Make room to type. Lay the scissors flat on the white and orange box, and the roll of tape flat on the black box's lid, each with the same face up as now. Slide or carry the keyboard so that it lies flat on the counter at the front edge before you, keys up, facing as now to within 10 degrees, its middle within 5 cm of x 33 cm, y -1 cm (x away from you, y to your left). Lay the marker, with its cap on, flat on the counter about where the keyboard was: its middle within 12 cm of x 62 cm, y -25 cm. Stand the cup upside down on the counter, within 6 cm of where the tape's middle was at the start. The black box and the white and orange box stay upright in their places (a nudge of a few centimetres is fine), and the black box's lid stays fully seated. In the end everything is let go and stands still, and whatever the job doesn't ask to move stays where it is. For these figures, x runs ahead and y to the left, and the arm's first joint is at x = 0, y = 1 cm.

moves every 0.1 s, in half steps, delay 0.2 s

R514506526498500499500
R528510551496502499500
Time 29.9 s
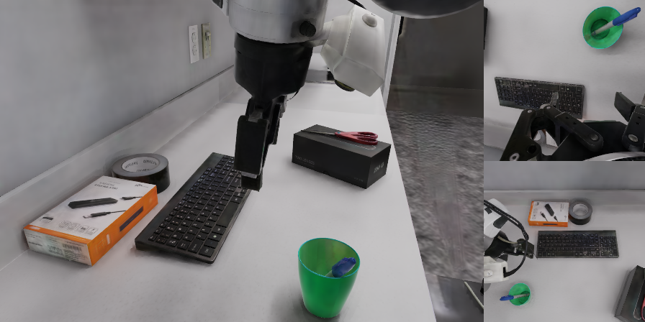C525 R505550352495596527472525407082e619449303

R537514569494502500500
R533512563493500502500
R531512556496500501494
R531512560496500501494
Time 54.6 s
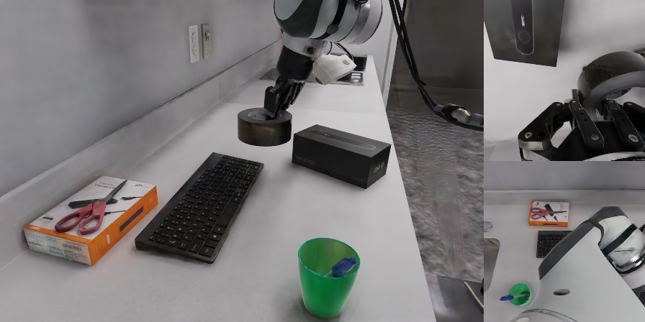C525 R522567448473594520442500418026e593462340

R567498509
R566500511
R567500509
R567498509
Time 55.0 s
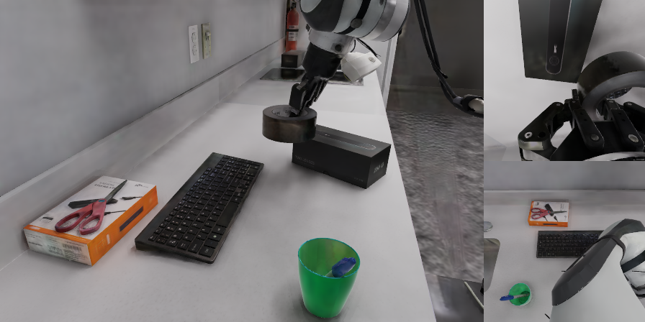C525 R536566451472594520442500419026e598460338

R565498509
R567498509
R563500508
R555498507
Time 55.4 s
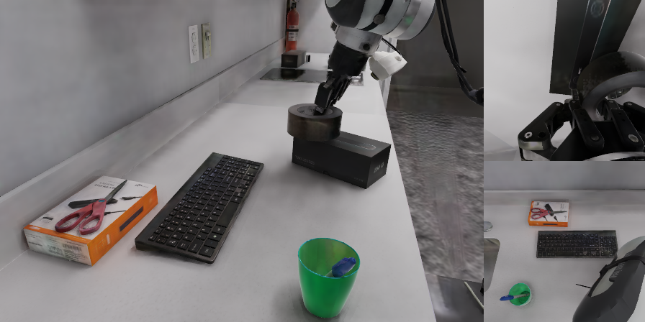C525 R550566453472594520442500419026e602458337

R538498505
R528506504
R522510504
R524512504
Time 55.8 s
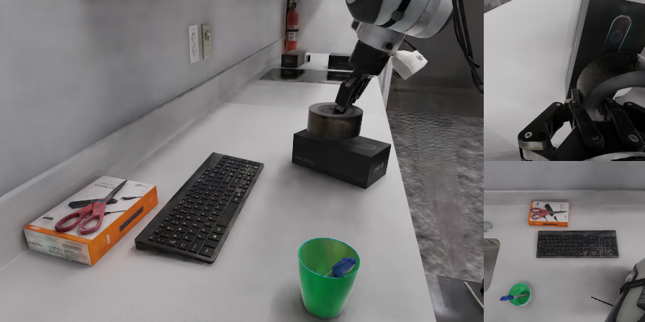C525 R559566454472594520442500418026e605458337

R519510507
R511508504
R505510504
R501512503
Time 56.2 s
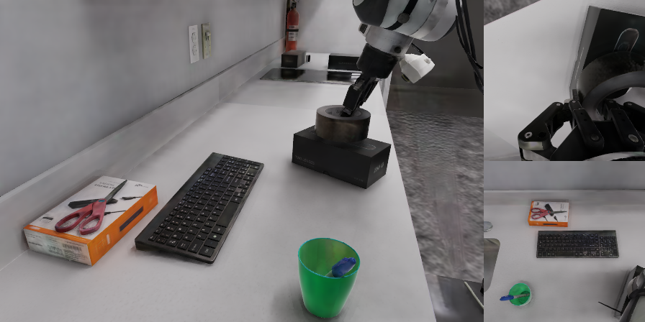C525 R563568455472594519442500418026e605458338

R499516502
R499518502
R499510504
R499504504
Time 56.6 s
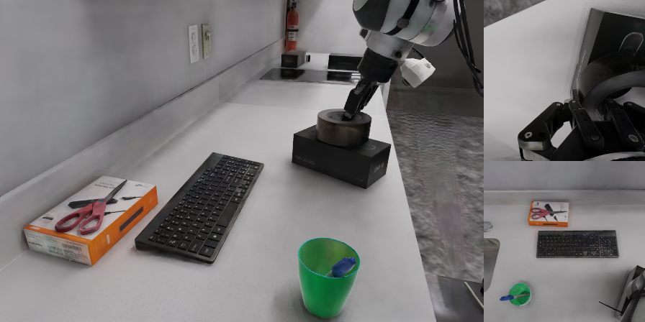C525 R563571455472594519442500418026e605458339

hold
hold
hold
R499500502500502500521
R499500502500502500521
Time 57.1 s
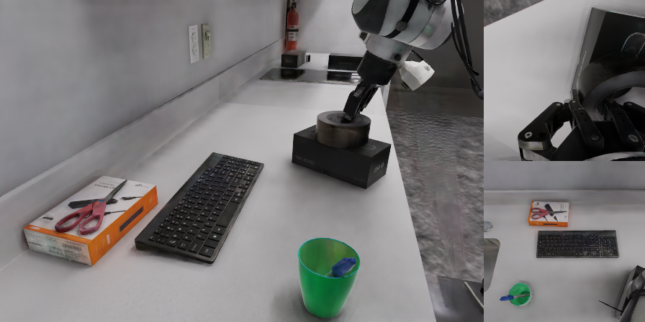C525 R563571455472594520442500418026e605459339

R500500500500500500521
R501502498500500500513
hold
hold
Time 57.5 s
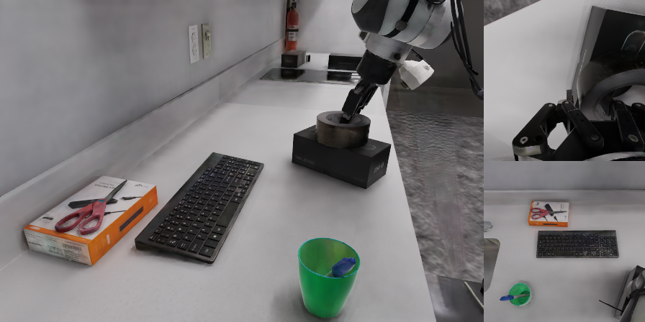C525 R563571455472594520442500419047e605459339

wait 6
R509464488
R516428474
R510430448492504493500
R497462433483508488500
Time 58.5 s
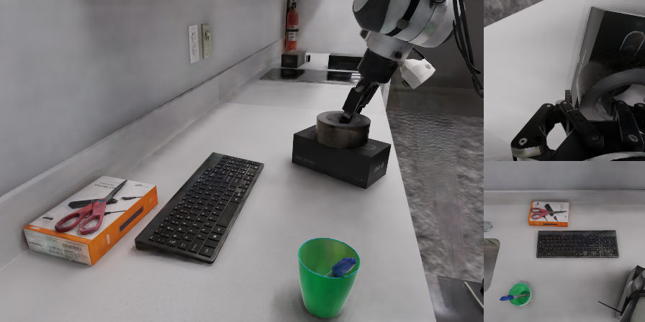C525 R564565454472594521442500419047e606457336

R478502432480510484500
R476504436483510488500
R484498433483510488500
R483496430485510488500
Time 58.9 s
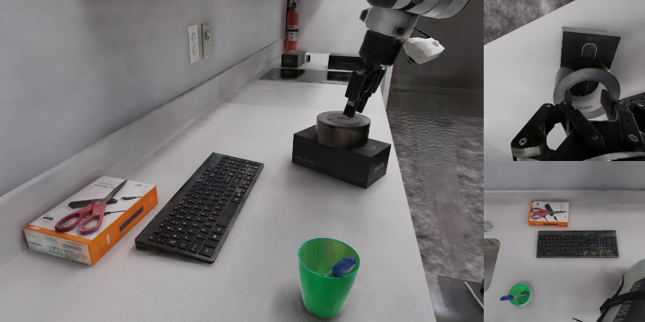C525 R561561440481598510436495423047e609454327

R478500432485510488500
R478502432485508488500
R481500434485508488500
R481498434485510488500
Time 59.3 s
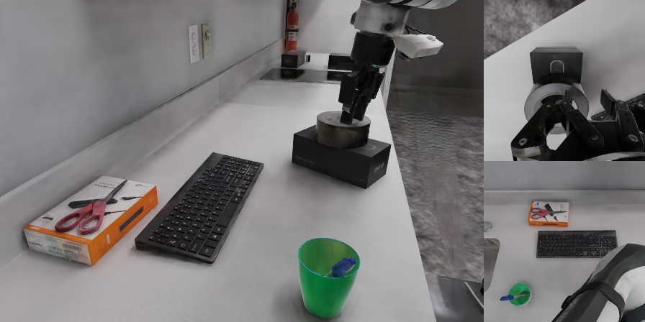C525 R556561425489599500431492428047e609452323

R480498431483510488500
R480498433482510485500
R479498435482512485500
R478498437484512486500
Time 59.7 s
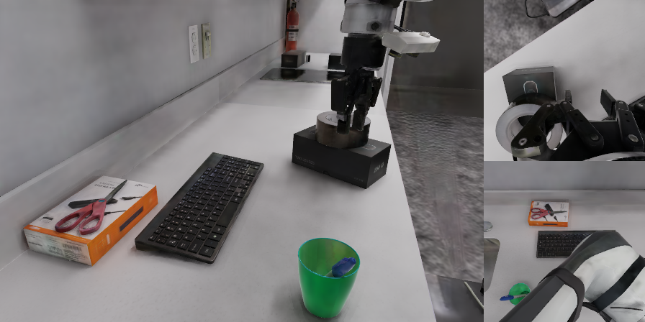C525 R552561411497599489425490435047e609452320

R478500437483510488500
R478500437483510488500
R476498436483510488500
R474500435483510488500
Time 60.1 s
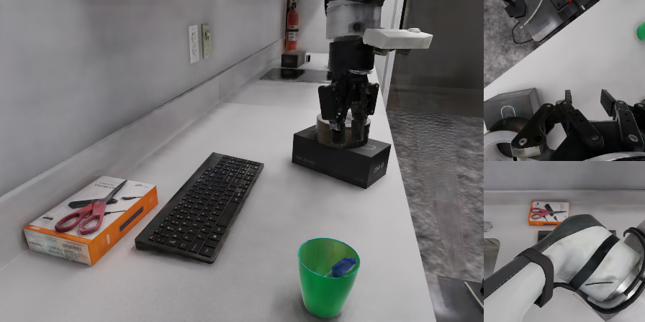C525 R547561397505597477419490442047e607452320

R475500434483510488500
R478498437483510489500
R476498436483510489500
R477498434483510488500
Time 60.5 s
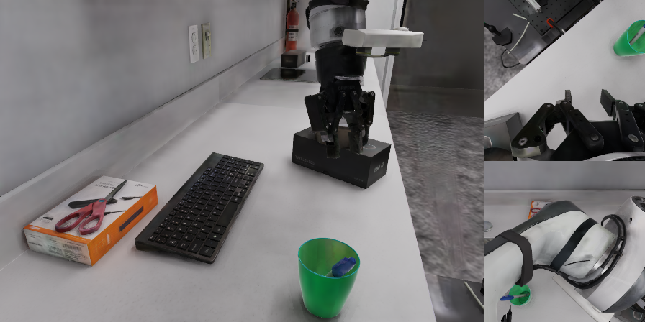C525 R542561383511593465414491450047e605452320

R474500435483510488500
R474498435483510488500
R476496436483510488500
R476498436483510488500
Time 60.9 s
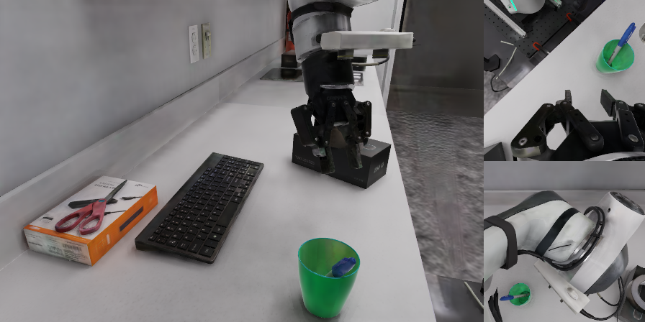C525 R538561371515588454410492456047e603453321

R474498435484510490500
R474498435483510489500
R486498463490506492500
R488500468492504493500
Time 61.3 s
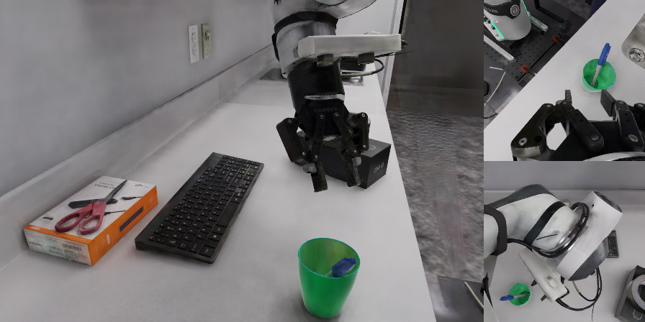C525 R532561355518579442406495465047e600454322

R489498466492506493500
R484498456490506492500
R489500477493504495500
R495500485494502498500
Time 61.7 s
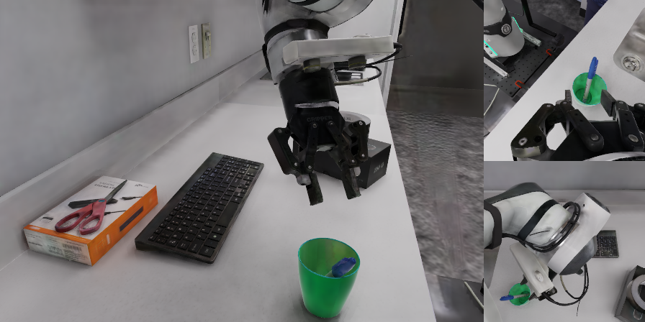C525 R529561347519575437405498469047e598454322

R495498485494504498500
R493498478495502496500
R494498481495502496500
R495500485495502496500
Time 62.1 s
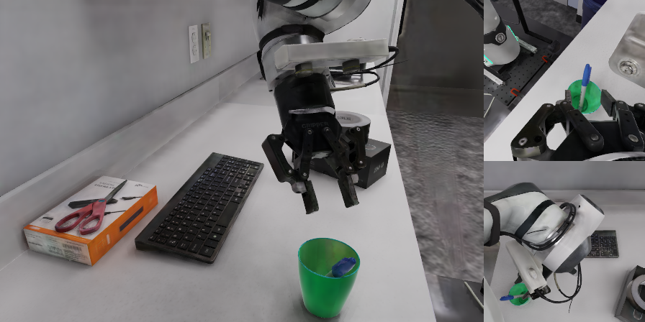C525 R528561344519572434404499471047e597455323

R495500490495502496500
R496498488
R494496487497502497500
R496496492
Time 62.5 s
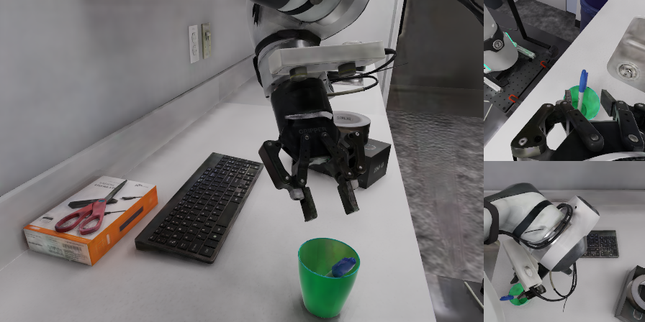C525 R527561341520570432404500472047e596455323

hold
hold
hold
hold
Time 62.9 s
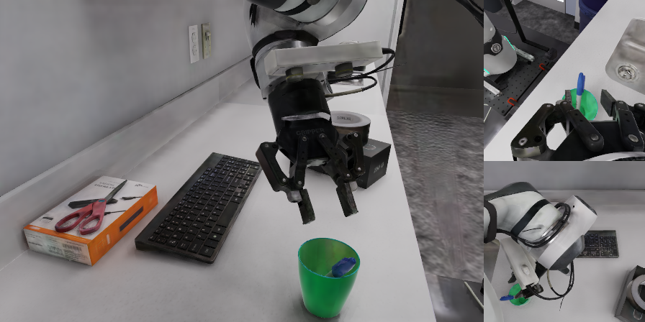C525 R527561340520569431404501473047e596455323

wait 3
R504516482500502500494
R509532463500504500494
R511546451500504500495
R511542453
R508530467
R507524475
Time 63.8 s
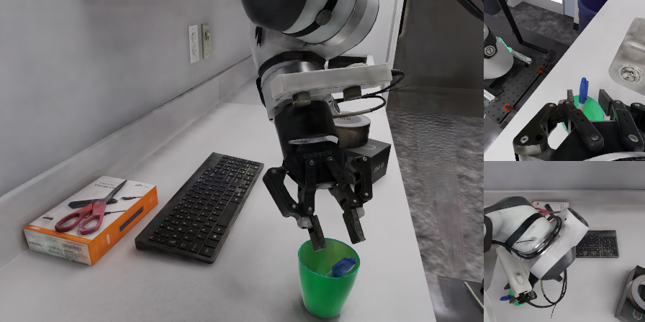C525 R529568332520569430403501474041e596454322

R502512488501500503460
R499504496501500503460
R498498499501500503462
R501498498500500500472
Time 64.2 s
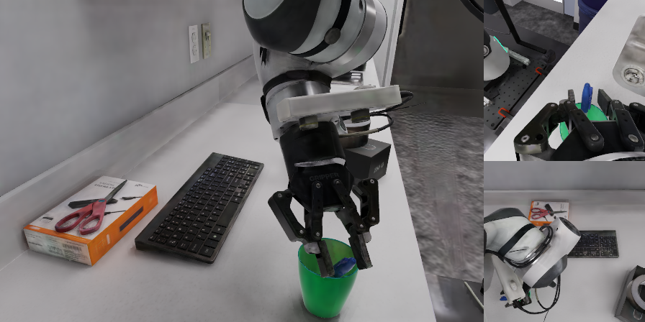C525 R529571329519569430403501474028e597454321

R501500498500500500482
R501500498500500500488
R501500498500500500488
R501500498500500500488
